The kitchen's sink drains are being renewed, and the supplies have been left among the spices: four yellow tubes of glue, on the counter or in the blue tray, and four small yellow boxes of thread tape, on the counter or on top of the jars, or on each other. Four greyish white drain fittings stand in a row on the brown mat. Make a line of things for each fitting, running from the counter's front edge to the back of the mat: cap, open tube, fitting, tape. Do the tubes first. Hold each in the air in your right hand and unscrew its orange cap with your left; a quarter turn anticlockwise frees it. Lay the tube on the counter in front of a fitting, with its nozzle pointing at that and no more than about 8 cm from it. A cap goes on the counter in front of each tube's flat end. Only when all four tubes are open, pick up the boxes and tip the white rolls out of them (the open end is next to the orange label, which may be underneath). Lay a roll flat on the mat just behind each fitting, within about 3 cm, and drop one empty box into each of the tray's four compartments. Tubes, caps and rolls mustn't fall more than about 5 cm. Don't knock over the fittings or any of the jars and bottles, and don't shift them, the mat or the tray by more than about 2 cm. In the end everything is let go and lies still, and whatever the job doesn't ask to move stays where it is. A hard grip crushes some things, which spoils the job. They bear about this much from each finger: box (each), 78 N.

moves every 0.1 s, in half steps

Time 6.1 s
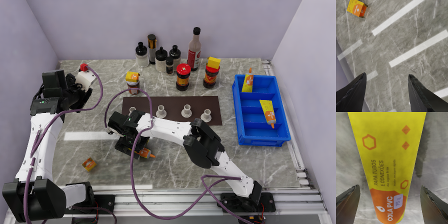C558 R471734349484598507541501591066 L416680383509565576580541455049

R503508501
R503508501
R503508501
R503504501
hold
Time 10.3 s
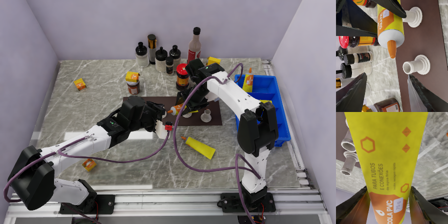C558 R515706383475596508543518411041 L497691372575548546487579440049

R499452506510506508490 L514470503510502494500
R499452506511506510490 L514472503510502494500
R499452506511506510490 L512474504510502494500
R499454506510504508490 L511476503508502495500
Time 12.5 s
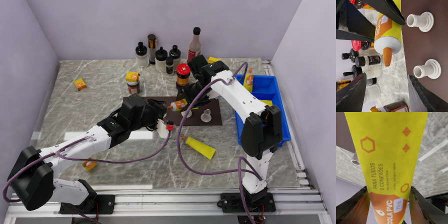C558 R515699383471595513539524411041 L499687373577543548489582444049

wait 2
L509502506501500497500
L519500512504500495500
L526504515504500495500
L532510517
L536516520
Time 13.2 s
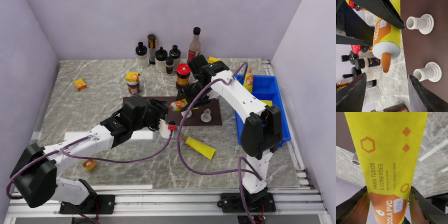C558 R515699383471595513539524411041 L501688374577543547488582445049

L539516520501500497500
L530508517
L520500513
L513496509
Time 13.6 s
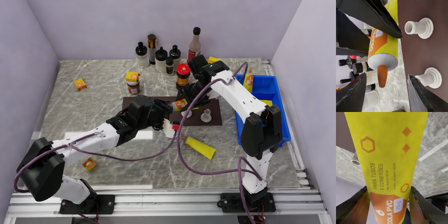C558 R515699383471595513539524411041 L504690375577544547487582444049

L510496508
L510498508
L509498506
L509500506
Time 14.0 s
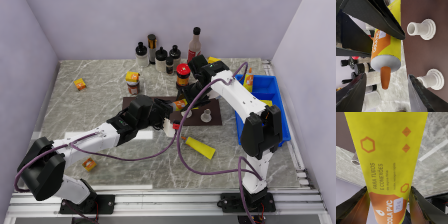C558 R515699383471595513539524411041 L505690376577542547488583445049

L507500503
L506500501
hold
hold
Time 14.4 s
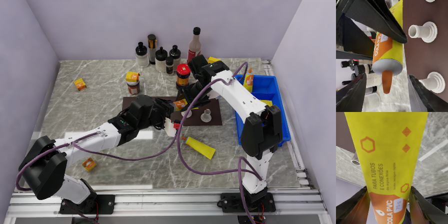C558 R515699383471595513539524411041 L505690376578541547489583445049

hold
hold
L499502498500500500460
L499502498500500500460
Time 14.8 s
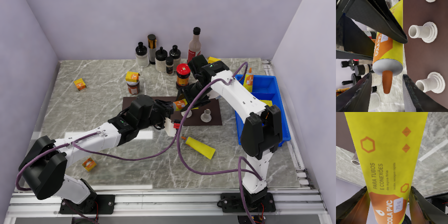C558 R515699383471595513539524411041 L505690376578541547490583445024

L499502498500500500464
L500500500501502502489
L500500500501502502490
L498500501501500502490
hold
L498504497472486485490
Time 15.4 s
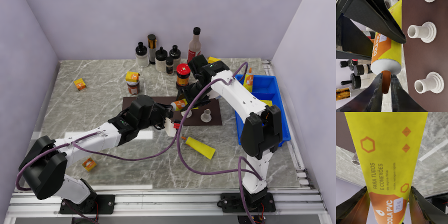C558 R515699383471595513539524411041 L505690376578542547490582444011

L498508494442474468490
L498508494416462453490
L498506494401454444490
R496500505 L498504494393452440490
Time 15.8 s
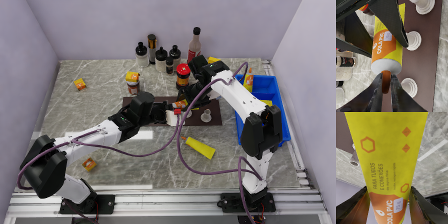C558 R515699383472595512539522411041 L506690376577541548516561422011

R496498505 L498502494391452436490
R496498505 L498500494388452436490
R496498505 L500498496387452434490
R495498503 L500498496387452434490
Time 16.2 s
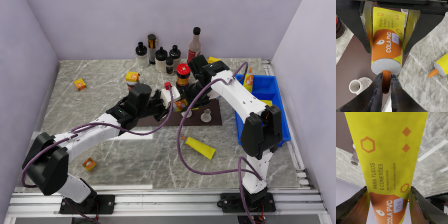C558 R515699383472595512540523411041 L505690377578541548548510413011

R497500502 L501496494389452433490
L501494494389452433490
L501494494391454432490
L501496497418466448490
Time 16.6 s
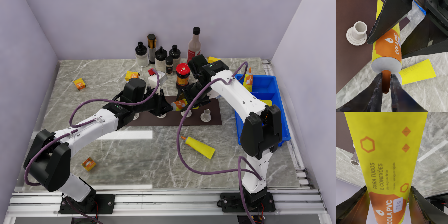C558 R515699383472595513540524411041 L504690378577541548563456436011

L497500499445478466490
L494498494469492481490
L488498489482498490490
L482494483489502493490
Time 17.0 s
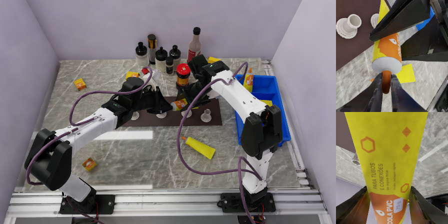C558 R515699384471595513539524411041 L503690379577542548563441450011

L477492479492502495490
L465488470493504497490
L454484461492504498490
L455482462496502498490
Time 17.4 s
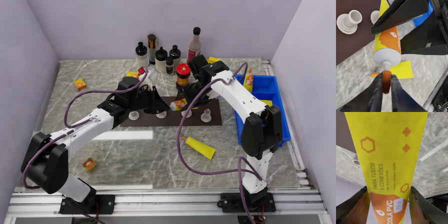C558 R515699384471595513538524411041 L500688377577541548563439451011

L462482470
L475494476
L480512480494504502490
L484522482492502503490
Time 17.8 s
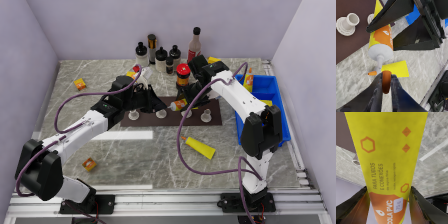C558 R515699384471595513538524411041 L498683376578538549561439449011

L484522482492502503490
L485522484492502503490
L485520484492502503490
L487516487494502502490
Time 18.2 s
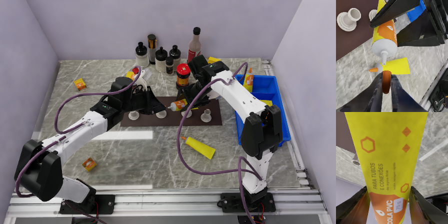C558 R515699384471595512538523411041 L496685375578540548562439451011

L493508488
L497502492
hold
hold
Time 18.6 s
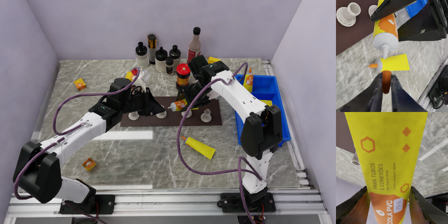C558 R515699383471595512539523411041 L496686374579541547561438451011

hold
hold
R490502495510470496490 L469530500491490508490
R483508487516440492490 L440560498482482516490
R470512486524414490490 L399588493470470524490
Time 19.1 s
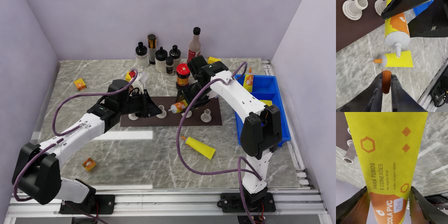C558 R514701382472595511551525418041 L491690373575545547565437457011

R460514485527400490490 L376600491464464530490
R453510489530394491490 L360600489460458535490
R453508489532390491490 L354598486460458537490
R454508491532388491490 L346594481456456539490
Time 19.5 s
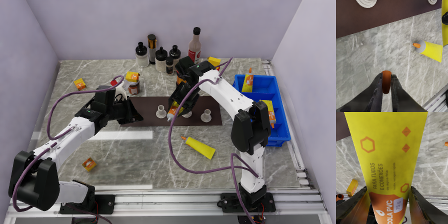C558 R507704379471596507585529456041 L471703372558564551579441483011

R456510490533388493490 L340594475455456540490
R457510492533388493490 L335584471451454543490
R457512492533388493490 L332576469450454544490
R454510494535388495490 L329562466447454543490
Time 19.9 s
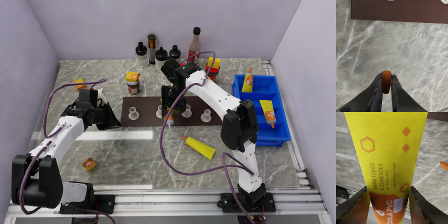C558 R500707376471596504595529510041 L446714369533582546588455516011

R454510494535388495490 L326546468445454544490
R454512494533388496490 L366520485460464535490
R453510497533388496490 L406504500474476523490
R451510498534388498490 L449500501485488514490
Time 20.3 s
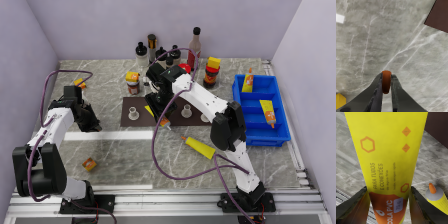C558 R492710374471596501576522561041 L427717367515592536587471539011

R451510498535388499490 L469500503492492510490
R450512496535388499490 L479500504494496509490
R447510498536388501490 L483498506495496508490
R443510500536388501490 L484498505494498506490
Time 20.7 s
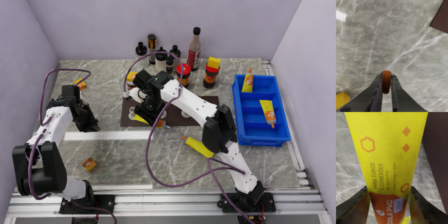C558 R485713371472596499533511594041 L426717367513593535587472541011

R443510500535386504490 L485498507496498505490
R441510500535386504490 L485498507497498507490
R441508500535386504490 L488498507497498507490
R438508499535386506490 L490498506497498507490
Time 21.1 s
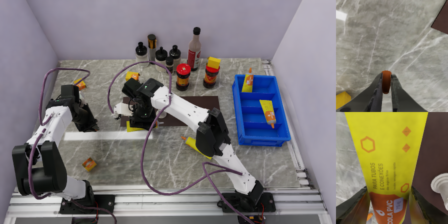C558 R478716369473596497479497598041 L425717367512593535587473542011

R437508497535386506490 L490498506496500505490
R436508496536386508490 L492500503
R431510496534386509490 L497502499
R429512495535386511490
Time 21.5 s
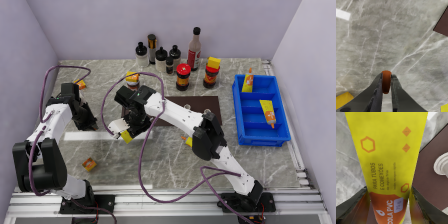C558 R470717367473596495432485572041 L424717368511594533587475542011

R431516492532386510490
R431518492531390511490
R434522489531396511490
R442534494524422511490
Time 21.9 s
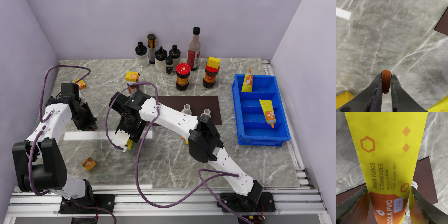C558 R462720365473596494407476527041 L424717368510594533587476542011

R450544496516446511490
R464552499508468509490
R472558501504482507490
R483560496500490504490
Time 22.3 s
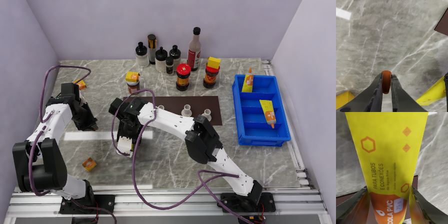C558 R459727365473596494404474509041 L424717368510594533587476542011

R490562492497494502490
R490544492
R487524494
R483510496
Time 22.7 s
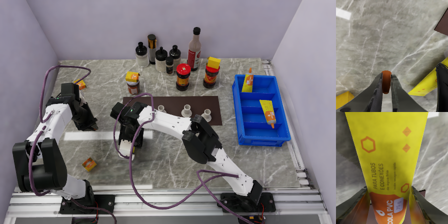C558 R460732365474596494404475508041 L424717368510594533587476542011

R486506497
R489508493
R489508493
R491508494
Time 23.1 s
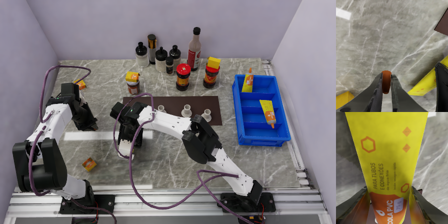C558 R459732365473596493404473507041 L424717368510594533587476542011

R494508494
R497506495
R501504497
hold
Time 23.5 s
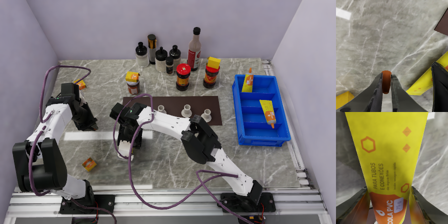C558 R458733364472596492404473507041 L424717368510594533587476542011

hold
hold
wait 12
R501494502502502499514
R502492499502500499513
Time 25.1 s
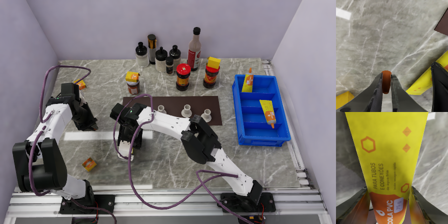C558 R458734364472596492404473507046 L424717368510594533587476542011

R501492502502500499528
R501490502502502499517
R501490502502502499511
R501490502
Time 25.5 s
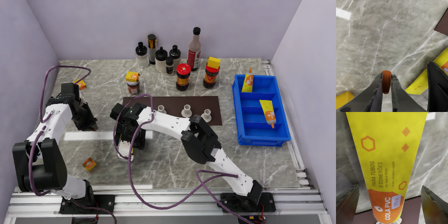C558 R458734364472596492404473507068 L424717368510594533587476542011

R501490502
R501490502
R499490503
R497490502
R495490503
R495490503
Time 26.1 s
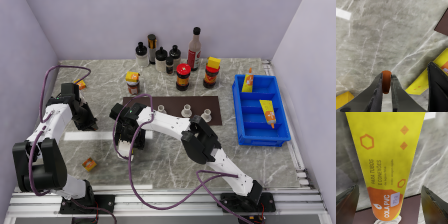C558 R458733364472596493404473507068 L424717368510594533587476542011

R497494502
hold
hold
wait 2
R503492498497498499500
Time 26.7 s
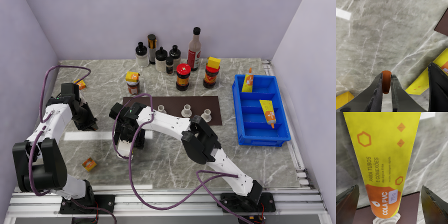C558 R458732364472596493404473508068 L424717368510594533587476542011

R507482496
R510468494497498495500
R514456491497498495500
R515444498494512502500
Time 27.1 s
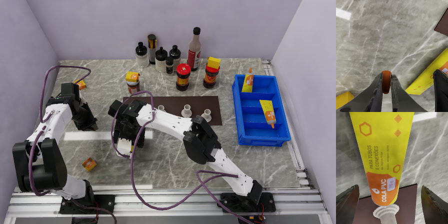C558 R458727364473596493404473508068 L424717368510594533587476542011

R521448499493524507500
R540450500485552514500
R556440503481572522500
R580442504477590527500
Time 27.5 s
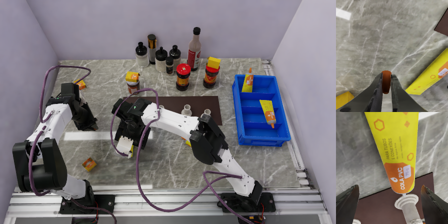C558 R466723362471595493408474530068 L424717368510594533587476542011

R588448508474600530500
R600464505471604530500 L523498465488518507490
R602474500469604526500 L547494428476536515490
R602482497469604526500 L579496400468556520490
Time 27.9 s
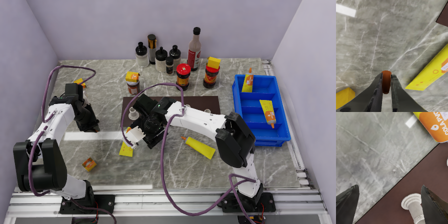C558 R484717361462592500437474573068 L428717365510596528591480535011

R603484494468604525500 L596496385466568524490
R608486491468606525500 L600510385468572525490
R609484493468606525500 L598524386469572526490
R611486492470606524500 L585542402474562523490
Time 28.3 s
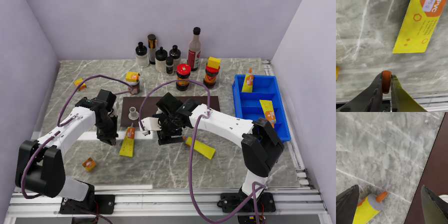C558 R501715360458590508477481595068 L445718352509599513599490503011

R612490491470604524500 L572554419480554520490
R614494490471604521500 L544564446485536517490
R616496489470602519500 L529568470491524513490
R588498494479578516500 L513558487497512507490
